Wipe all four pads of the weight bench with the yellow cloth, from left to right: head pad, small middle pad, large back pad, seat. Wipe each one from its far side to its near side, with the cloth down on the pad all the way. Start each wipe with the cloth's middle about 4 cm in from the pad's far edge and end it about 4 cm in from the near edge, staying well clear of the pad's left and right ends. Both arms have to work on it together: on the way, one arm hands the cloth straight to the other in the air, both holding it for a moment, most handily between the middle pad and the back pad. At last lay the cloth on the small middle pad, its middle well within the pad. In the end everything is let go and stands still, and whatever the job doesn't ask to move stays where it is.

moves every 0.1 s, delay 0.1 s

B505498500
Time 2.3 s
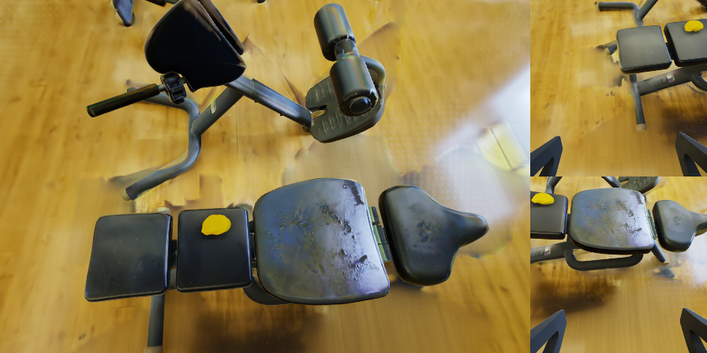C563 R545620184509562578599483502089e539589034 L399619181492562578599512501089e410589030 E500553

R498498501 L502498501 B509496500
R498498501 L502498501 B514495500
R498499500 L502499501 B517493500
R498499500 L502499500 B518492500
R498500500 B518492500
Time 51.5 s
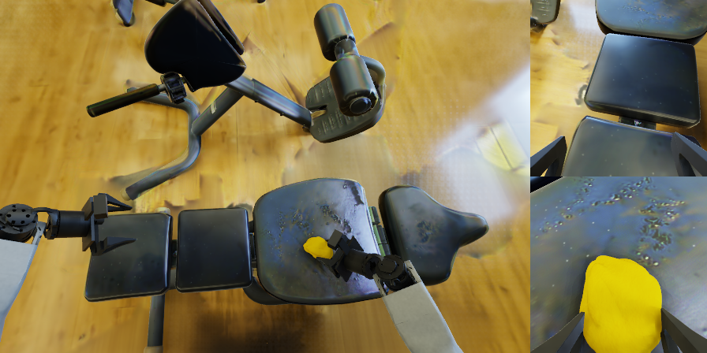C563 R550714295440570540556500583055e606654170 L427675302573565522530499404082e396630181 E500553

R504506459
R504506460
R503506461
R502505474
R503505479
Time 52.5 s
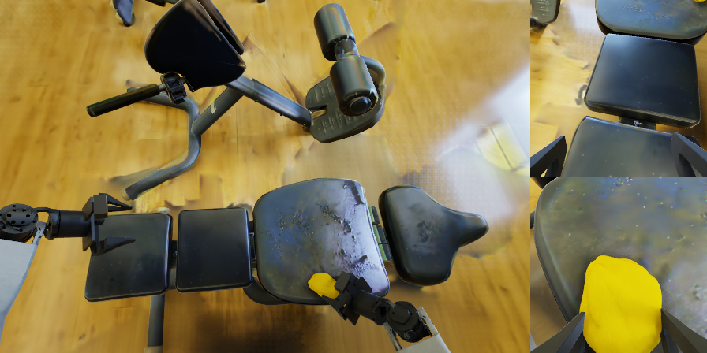C563 R553714271441571539556501583055e613653148 L427675302573565522530499404082e396630181 E500553

R502492501
R501492500
R501493500
R501493500 L500502500
R501493500
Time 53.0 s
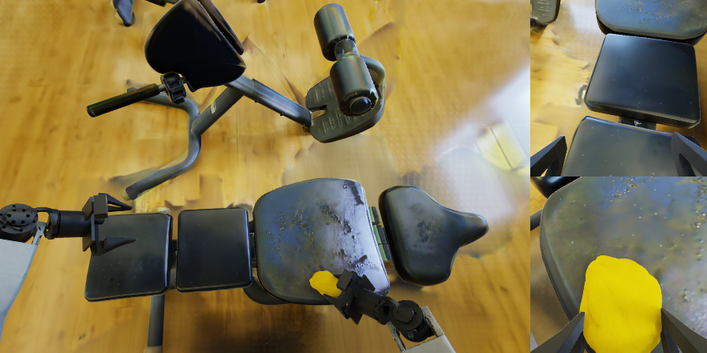C563 R553709271441571539556501583055e614652148 L427675302573565522530499404082e396630181 E500553

R502495500
R502498500
hold
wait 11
R511499510500503500500
R522496520500505500500
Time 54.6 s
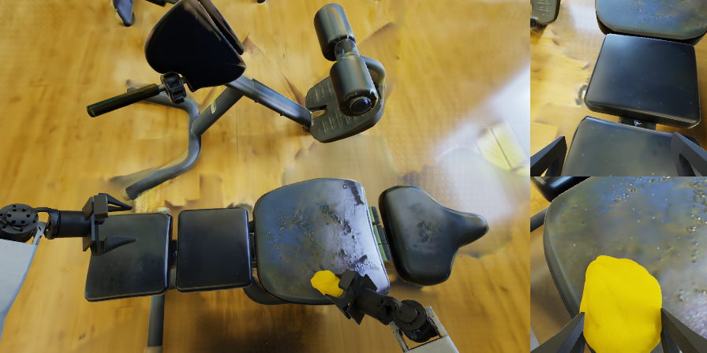C563 R554707272441571540557501582055e615652148 L427675302573565522530499404082e396630181 E500553

R524495523501505500500
R524496524500505499500
R525495525500505500500
R524496525500505500500
R527497527501506500500
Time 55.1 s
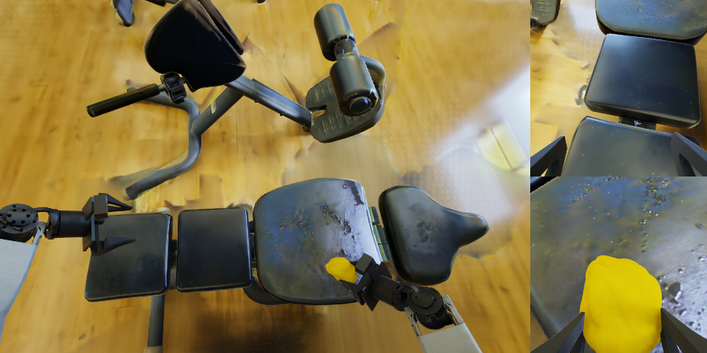C563 R565705281445571544563501577055e616652152 L427675302573565522530499404082e396630181 E500553

R527497527500506500500
R525497525500505500500
R525497526500505500500
R526497527501505500500
R526498526501505500500
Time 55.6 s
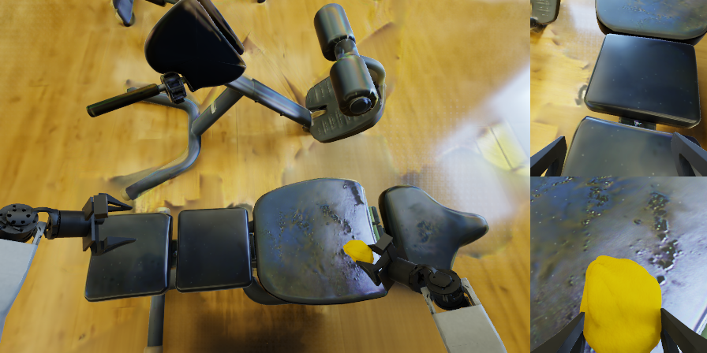C563 R577704293449571549570502571055e616651160 L427675302573565522530499404082e396630181 E500553

R526498526500505500500
R526498527500505500500
R526498526500505500500
R527497527501506500500
R527498528501506500500
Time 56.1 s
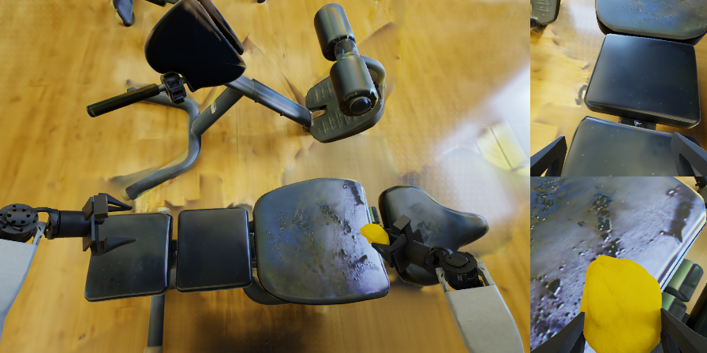C563 R590703305453571553576502565055e617650169 L427675302573565522530499404082e396630181 E500553

R525499526500505501500
R525499527500505501500
R527498528501505500500
R525499526501505500500
R526499527501505500500
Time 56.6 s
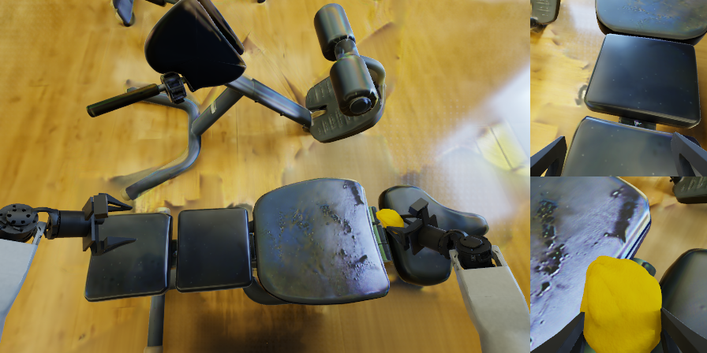C563 R603703316458571556582503557055e617648179 L427675302573565522530499404082e396630181 E500553

R526500528501505500500
R526500527501505500500
R526500528501506500500
R527502529500506500505
R524503527500505500500
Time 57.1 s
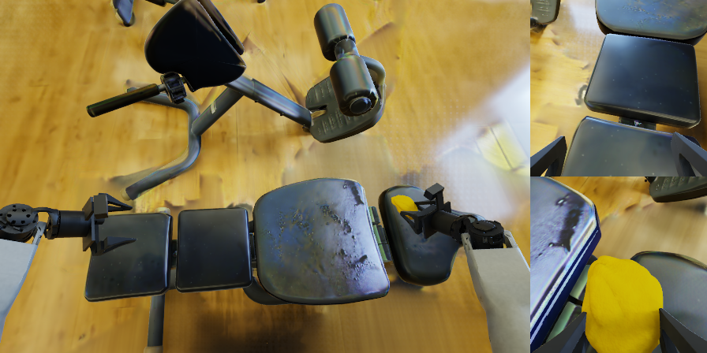C563 R616704328463571560587503550052e616645191 L427675302573565522530499404082e396630181 E500553

R523505527501504500500
R524509527501504500500
R523510525501504500500
R515519520
R509529515
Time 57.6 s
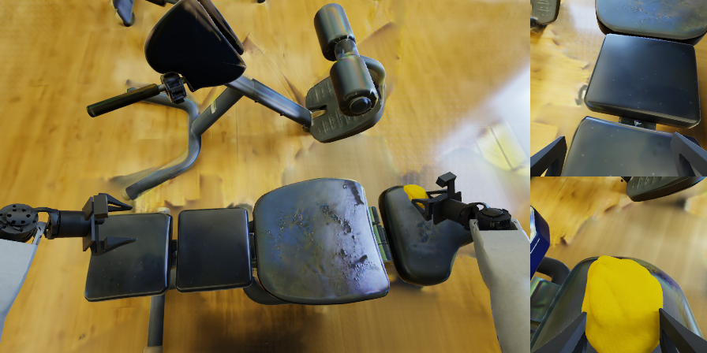C563 R629708339467571563590504543052e614638206 L427675302573565522530499404082e396630181 E500553

R502523509
R498514505
R497508506
R500509495
R500505486
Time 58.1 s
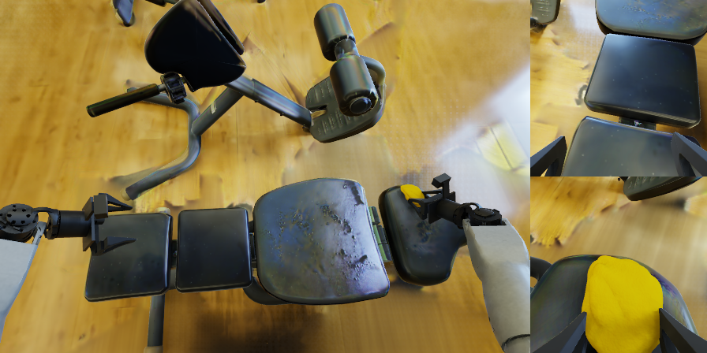C563 R630715342467570564590504543052e612635213 L427675302573565522530499404082e396630181 E500553

R499505473
R502510461
R506509458
R506507458
R503507459
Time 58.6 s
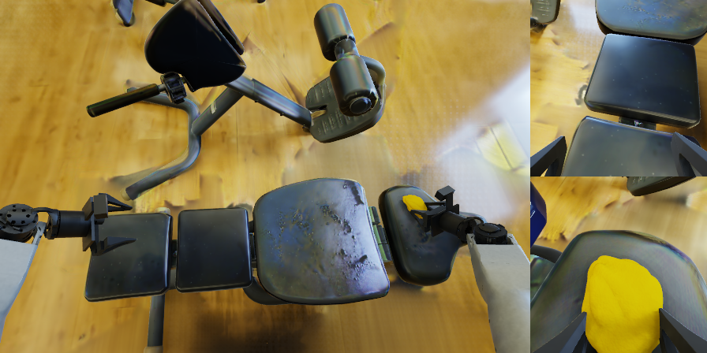C563 R630715330467569564590504543052e615642198 L427675302573565522530499404082e396630181 E500553

R501508459
R502509460
R503508460
R503508460
R502509460
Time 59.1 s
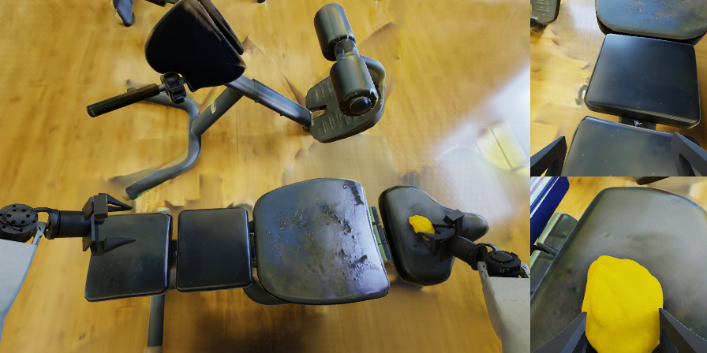C563 R631715312466569564590503544052e620647178 L427675302573565522530499404082e396630181 E500553

R501508461
R501509460
R502509459
R502508462
R501508474
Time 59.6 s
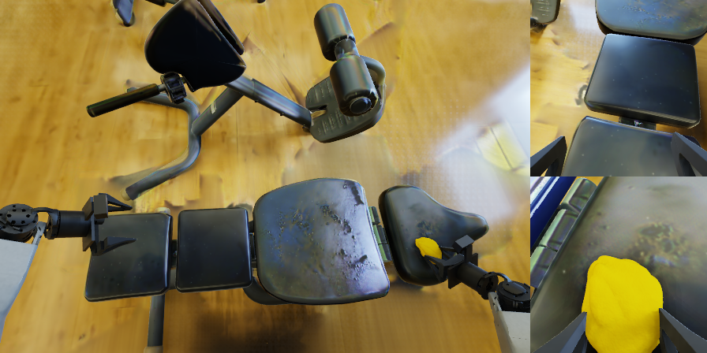C563 R633716293466569564590503544052e623648160 L427675302573565522530499404082e396630181 E500553

R500508480
R502506481e505498483
R501500485e507497485
R502494491
R501484498
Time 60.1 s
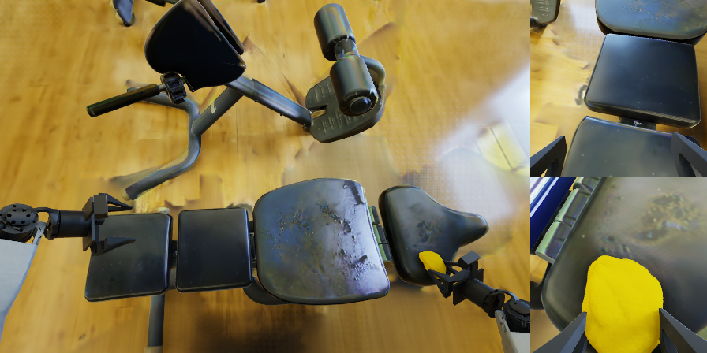C563 R633716286466570563590504543052e625647152 L427675302573565522530499404082e396630181 E500553

R500477501
R501484502
R501496500
R499504498
R499504498
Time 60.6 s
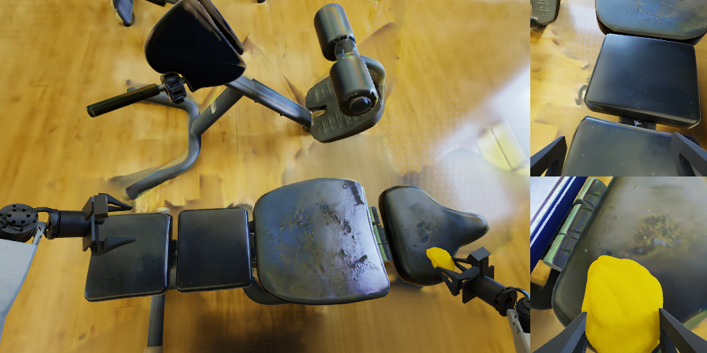C563 R634707287468570564590502543052e627646150 L427675302573565522530499404082e396630181 E500553

R499504499
R499504500
R500503500
R500502500
hold
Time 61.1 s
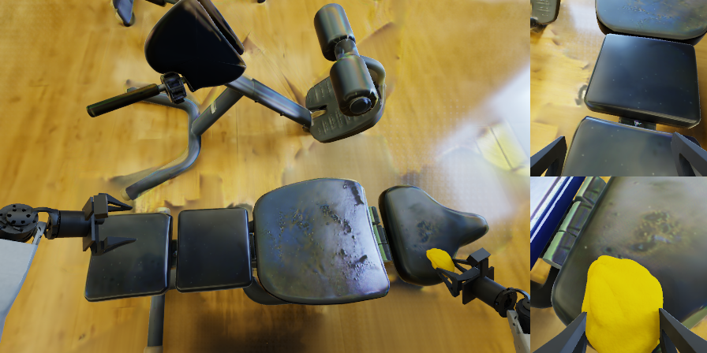C563 R634708287468570563590502543052e627646150 L427675302573565522530499404082e396630181 E500553

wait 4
R487499502500499500500
R475497503500497501500
R464496503500496501500
R462496503501496501500
R463496504501496501500
R465497504501497501500
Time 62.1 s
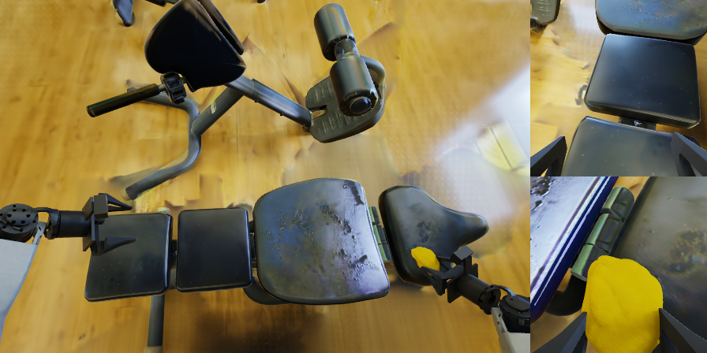C563 R621706287463570562588504548052e624647149 L427675302573565522530499404082e396630181 E500553

R465497504500497500500
R463497504501496500500
R463497504501496501500
R465496505501497501500
R465495506501497501500
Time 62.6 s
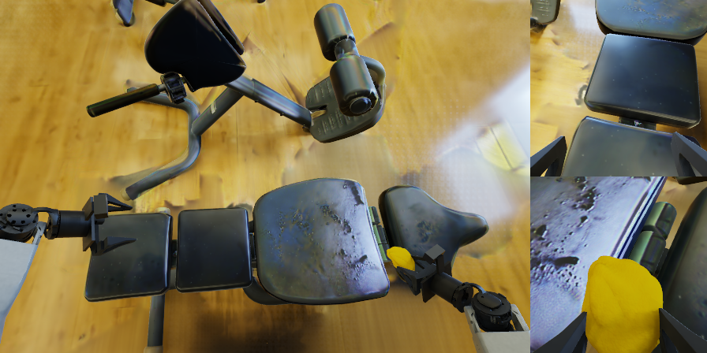C563 R602706288459569559584505553052e619650149 L427675302573565522530499404082e396630181 E500553

R464495506501496501500
R464496506501496500500
R464496506501497500500
R464496506501497501500
R464497505501497501500
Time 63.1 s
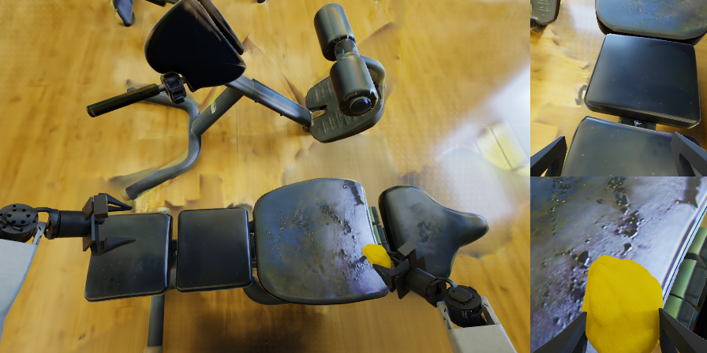C563 R584704289454568557581505559052e614652151 L427675302573565522530499404082e396630181 E500553

R464497505501497501500
R464496506501497501500
R464497506501496501500
R465497506501496501500
R465497506501497501500
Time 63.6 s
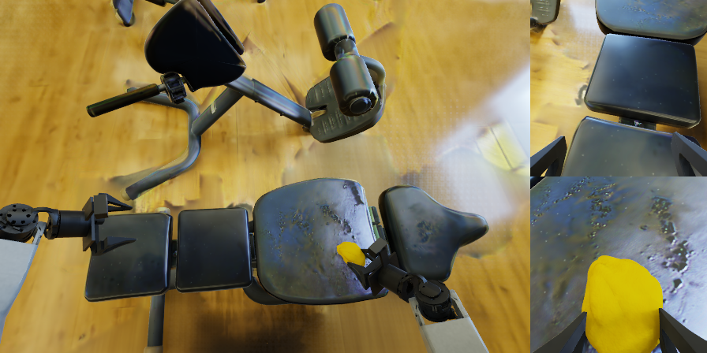C563 R567704290450567554577506564052e608655154 L427675302573565522530499404082e396630181 E500553

R465497506501497500500
R463497506501496501500
R463496506502496501500
R465497507502497501500
R465498506501497500500
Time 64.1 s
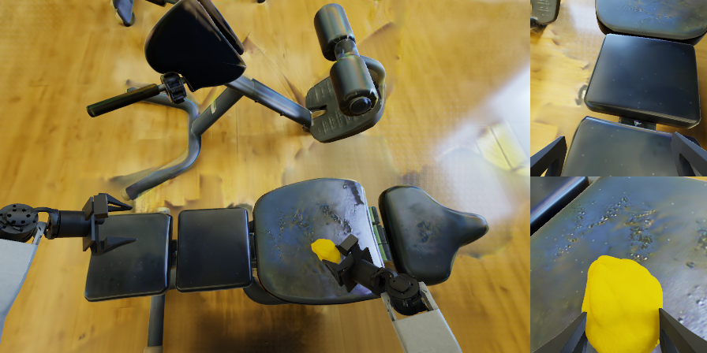C563 R549702292446566552573506568052e602657158 L427675302573565522530499404082e396630181 E500553

R463499505501497501500
R464499506501497501500
R465500506501497501500
R464499506501496501500
R464498506501497501500
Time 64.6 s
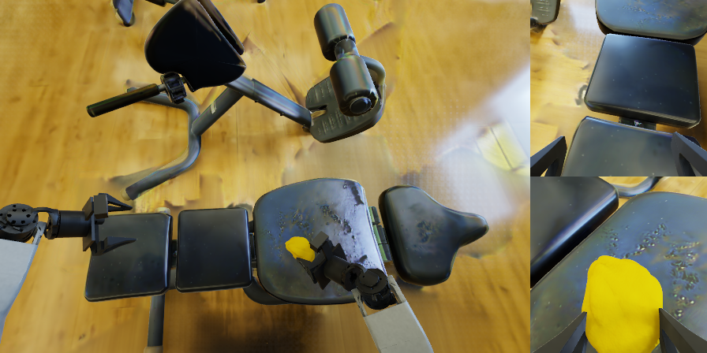C563 R533702292442565549569506572052e595658162 L427675302573565522530499404082e396630181 E500553

R464499506501497500500
R464500506501497501500
R464500506500496501500
R465500507501497501500
R464499507501497501500
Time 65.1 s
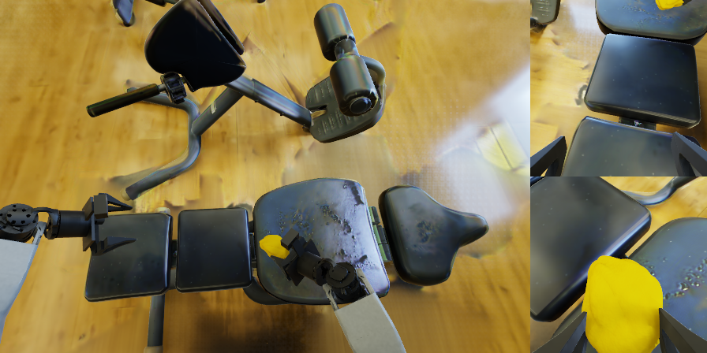C563 R515702294438564546564507576052e587659168 L427675302573565522530499404082e396630181 E500553

R463500506501497501500
R463502505501496501500
R464501506501496501500
R465502506501497500500
R464502506501497500500
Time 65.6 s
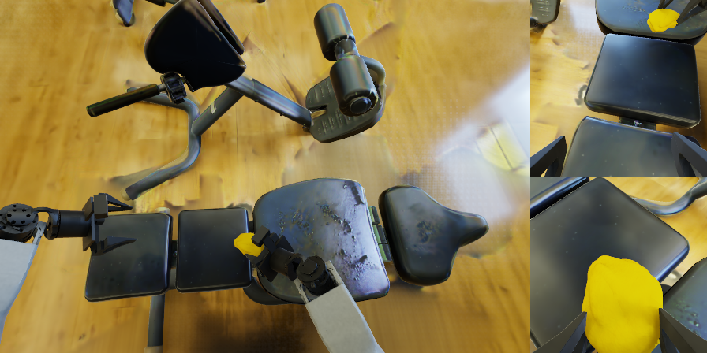C563 R498703295435563543559507580052e578659174 L427675302573565522530499404082e396630181 E500553

R462503505501496501500
R463505505
R467505506
R478503505
R481506503
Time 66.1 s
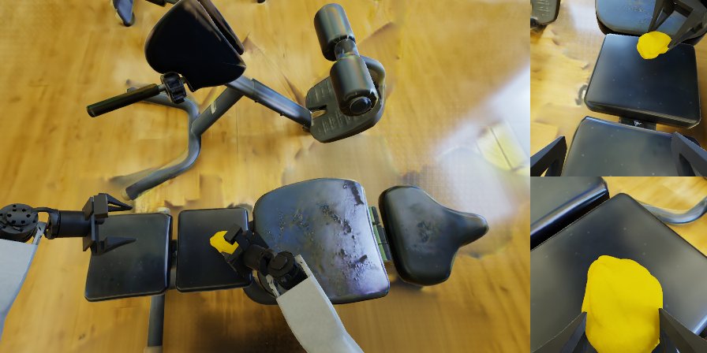C563 R480705296433562540556507582052e568658180 L427675302573565522530499404082e396630181 E500553

R485510503
R486512503e496499509
R488509502e499499509
R493504502
R499505504
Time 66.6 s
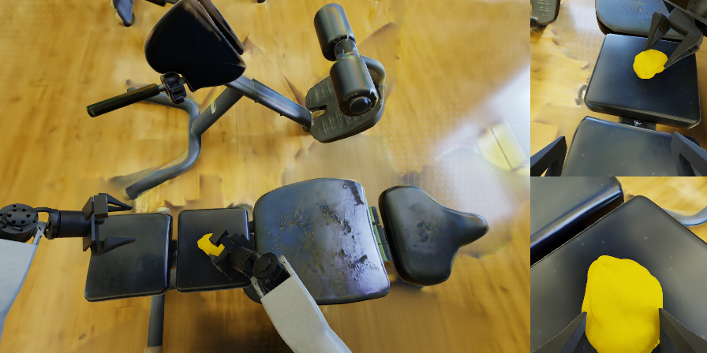C563 R474709296433562540555507583052e564657182 L427675302573565522530499404082e396630181 E500553

R500507503
R501509502
R499509502
R499508502e504500506
R499507503e505500507
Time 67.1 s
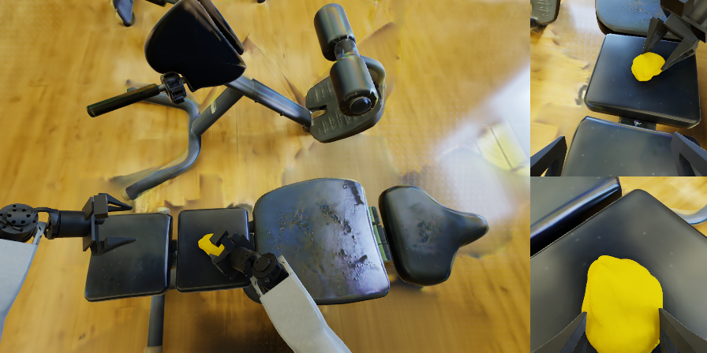C563 R474712297433562540556507583052e564657183 L427675302573565522530499404082e396630181 E500553

R500504502
R502503502
R503503501
R502503501
R502503501
R502502501
R502502501
R502502501
R501502500
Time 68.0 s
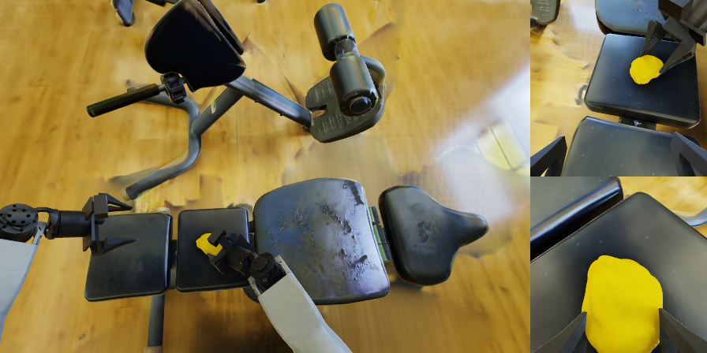C563 R472713297432562540556507583052e564656185 L427675302573565522530499404082e396630181 E500553

R501502500
R500502500
R500502500
hold
R500502500
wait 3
R500501500500500500531
R500501500500500500531
R500501500500500500520
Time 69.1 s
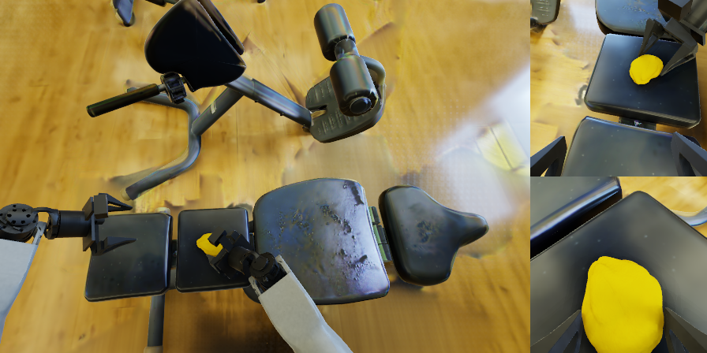C563 R472713297433562540556507583070e564656185 L427675302573565522530499404082e396630181 E500553

hold
hold
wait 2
R500492499
R502484499
R508472495
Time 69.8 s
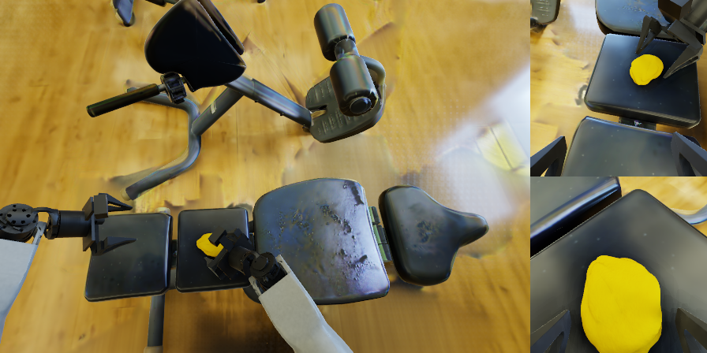C563 R473712297433562540556507583082e565656184 L427675302573565522530499404082e396630181 E500553

R514466491
R523465485
R529471481
R532475479
R533476479
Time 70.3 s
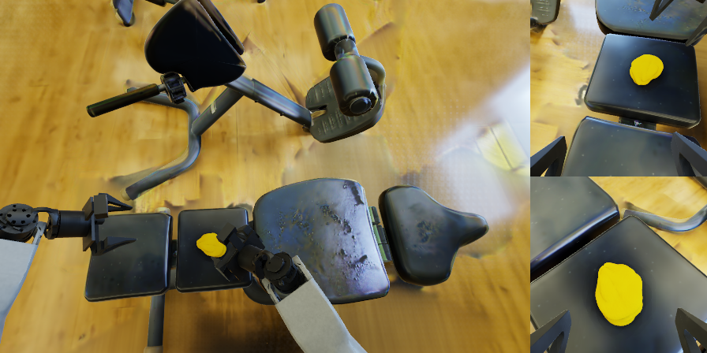C563 R483692292433562541556506583082e576658178 L427675302573565522530499404082e396630181 E500553

R527480481
R522486484
R512495490
R504501495
R500502498
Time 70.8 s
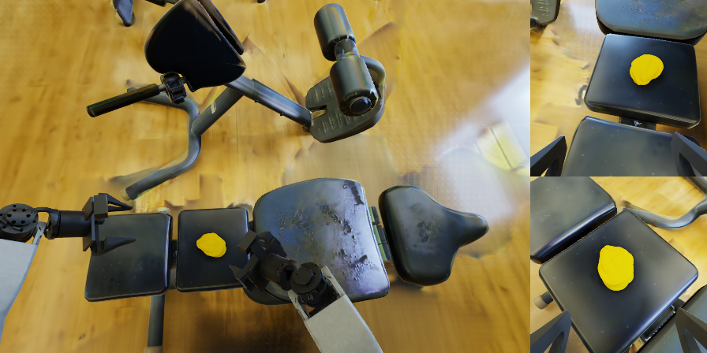C563 R493685287433562542556505583082e585659173 L427675302573565522530499404082e396630181 E500553

R499502498
R499502498
R499502498
R499502499
R499502499
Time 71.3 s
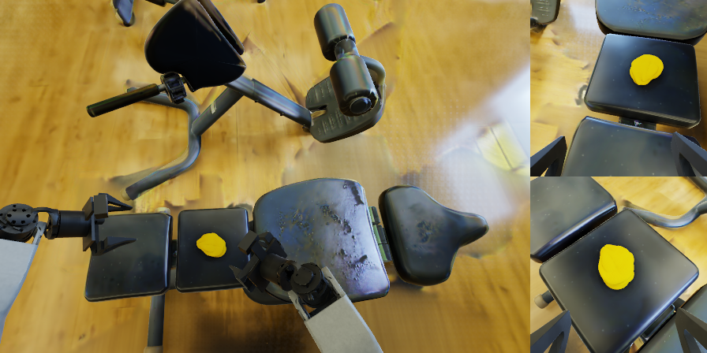C563 R493685287433562541556505583082e585659172 L427675302573565522530499404082e396630181 E500553

hold
hold
hold
hold
hold
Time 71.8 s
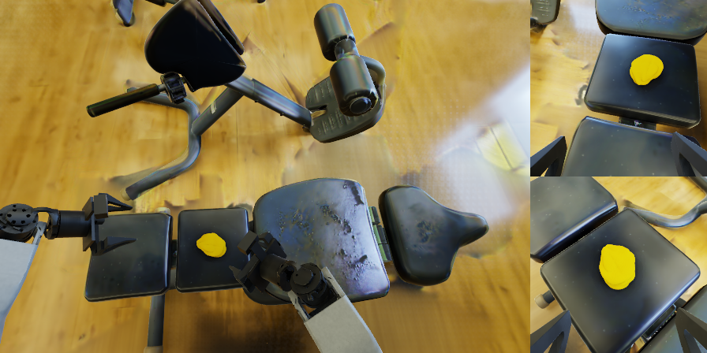C563 R493685287433562541556506583082e585659172 L427675302573565522530499404082e396630181 E500553

hold
hold
hold
hold
hold
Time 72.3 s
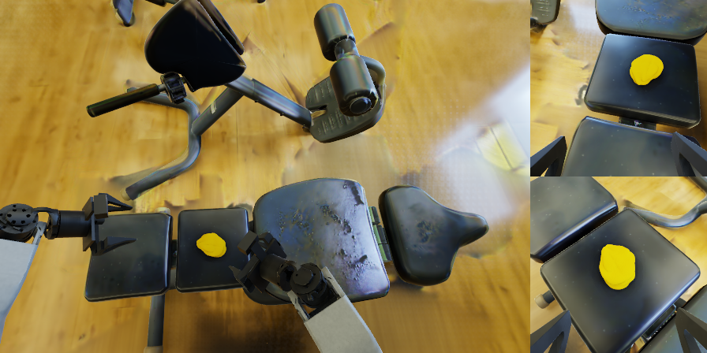C563 R493685287433562541556506583082e585659172 L427675302573565522530499404082e396630181 E500553

done
